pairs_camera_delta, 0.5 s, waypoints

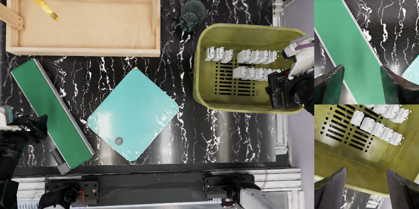R 329 -54 488, -4 -54 84, 90 -39 -21, 56. L -375 39 558, -4 -80 60, 100 -2 4, 51. Camera 741, 4 -1 -100

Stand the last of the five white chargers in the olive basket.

R: position x=+3 y=-1 z=-8 rotation rx=+13.3 ry=-12.4 rz=+18.1 | L: position x=+0 y=+0 z=+0 rotation rx=+0.0 ry=+0.0 rz=+0.1 grip=-1
